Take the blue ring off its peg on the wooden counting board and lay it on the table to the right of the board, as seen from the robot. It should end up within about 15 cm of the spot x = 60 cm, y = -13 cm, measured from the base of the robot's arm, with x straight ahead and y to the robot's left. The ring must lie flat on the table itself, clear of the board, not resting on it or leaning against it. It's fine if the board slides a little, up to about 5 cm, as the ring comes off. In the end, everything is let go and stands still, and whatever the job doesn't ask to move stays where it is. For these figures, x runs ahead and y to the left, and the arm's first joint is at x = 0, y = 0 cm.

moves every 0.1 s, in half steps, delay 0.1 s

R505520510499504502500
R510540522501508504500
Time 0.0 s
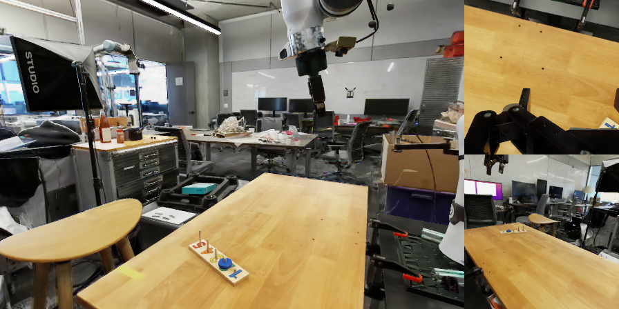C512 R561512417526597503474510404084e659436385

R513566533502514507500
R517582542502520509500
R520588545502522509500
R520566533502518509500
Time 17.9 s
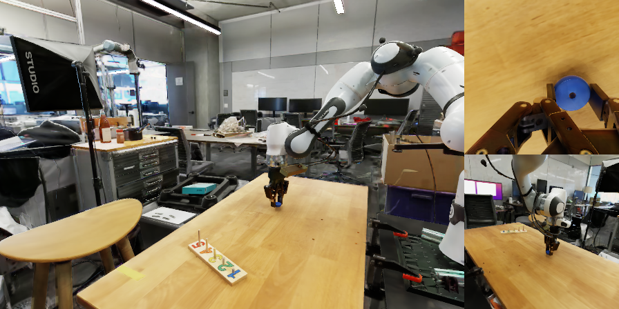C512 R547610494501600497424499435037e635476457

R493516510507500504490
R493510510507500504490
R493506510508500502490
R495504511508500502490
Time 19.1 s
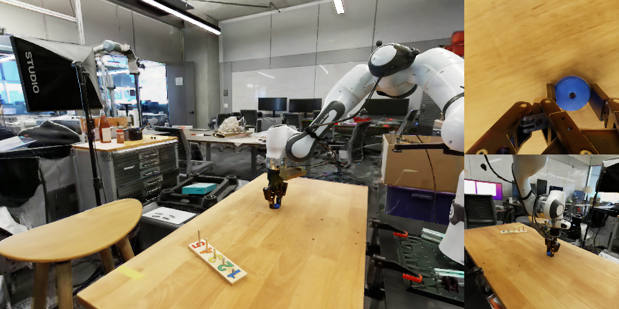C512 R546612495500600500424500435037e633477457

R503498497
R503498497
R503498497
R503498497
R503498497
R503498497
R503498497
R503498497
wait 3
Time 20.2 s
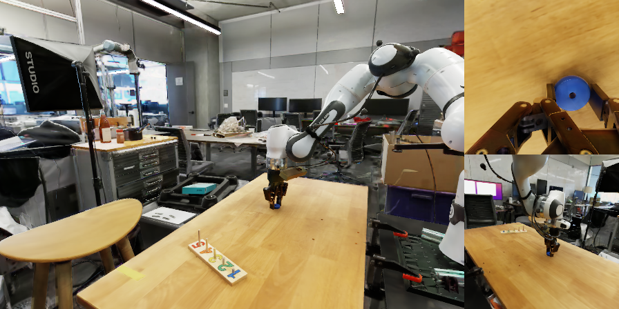C512 R546612494500600500424500435037e633477457

hold
R501498502500500500540
R501496502500500500540
R501492504500500500540
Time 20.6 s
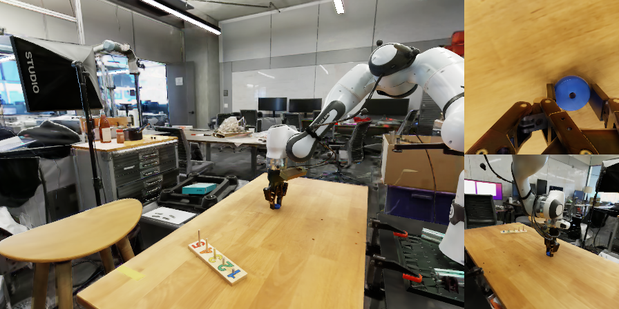C512 R546612494500600500424500435050e634477457

R501490502500500500538
R501450502498500499529
R500410500498500499521
R503368497498500499512
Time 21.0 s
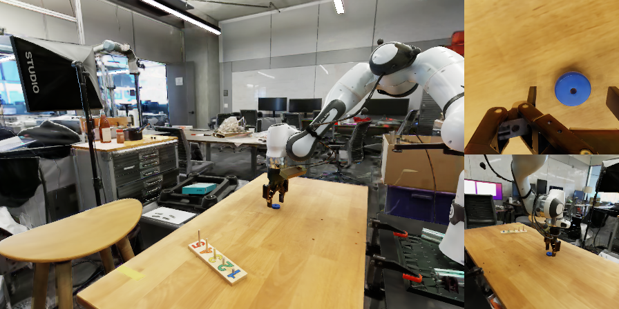C512 R545608496499600501424500435080e635474456

R508340494
R513376491497496497500
R516424488495494496500
R514470487495494496500
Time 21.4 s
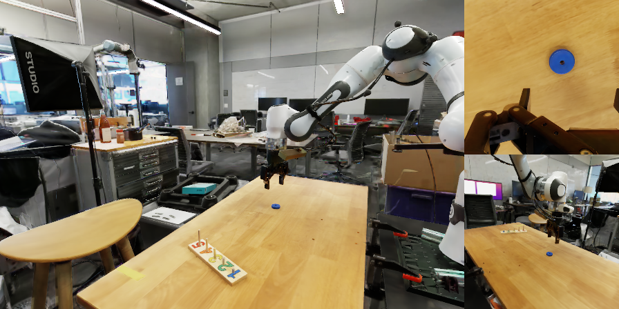C512 R545588497499600503423501437083e638466451

R510496486492494498500
R507502490492494498500
R504500493492494500500
R501498496494496500500
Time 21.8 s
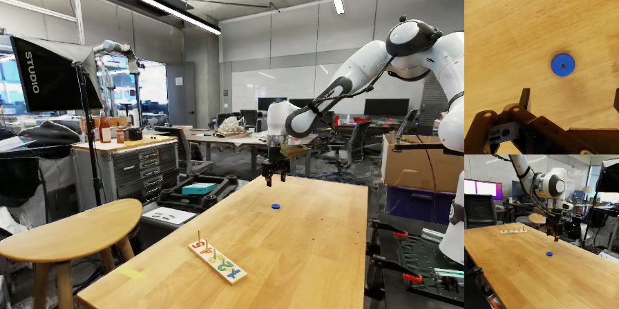C512 R546588495500600502423501436083e639464449

R496496499
R494496498
R494498500
R493500502
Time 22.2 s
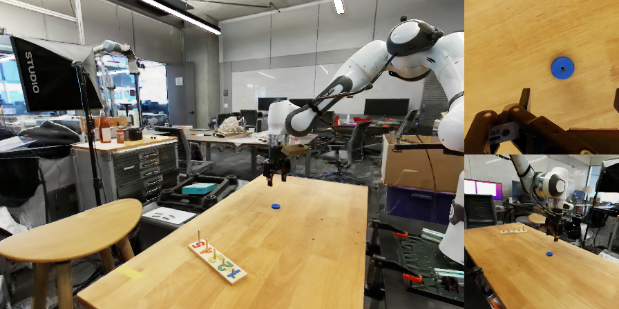C512 R547588494500600500424500435083e640463449

R495500503
R494502505
R497502503
R498502501
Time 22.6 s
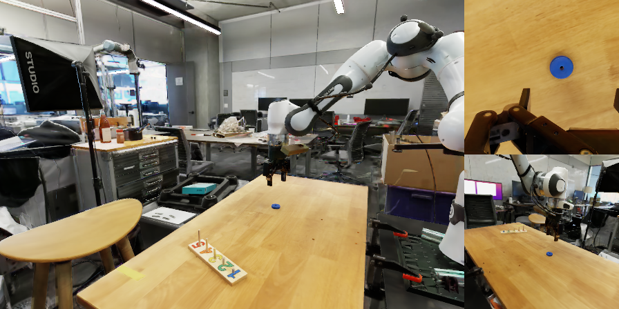C512 R546588495500600500424500435083e640464449

hold
hold
hold
hold
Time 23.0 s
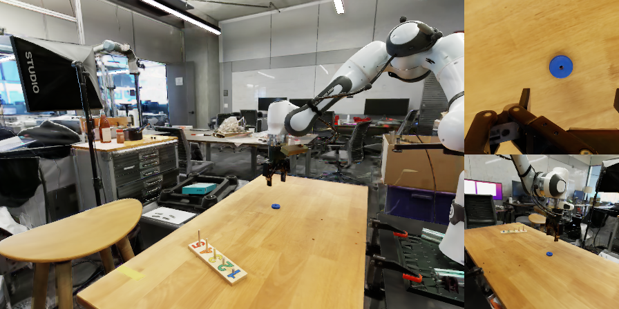C512 R546588495500600499424499435083e640464450

hold
hold
hold
hold
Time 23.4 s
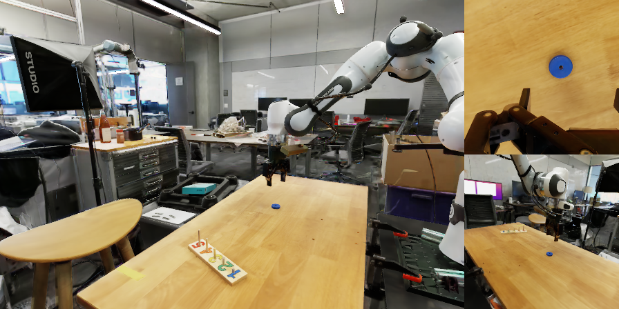C512 R546588495500600499424499435083e640464450

hold
hold
hold
hold
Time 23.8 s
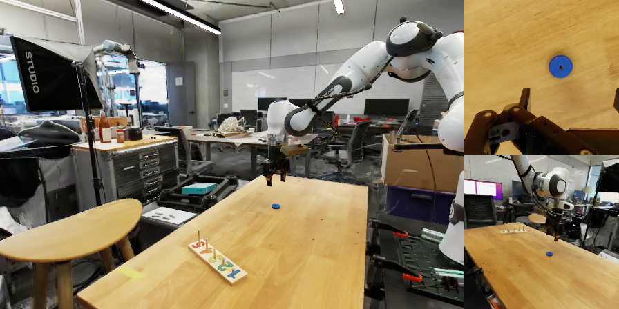C512 R546588495500600499424499435083e640464450

hold
hold
hold
hold
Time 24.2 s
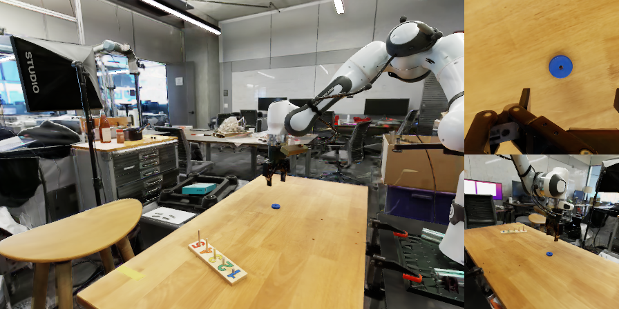C512 R546588495500600499424499435083e640464450

done
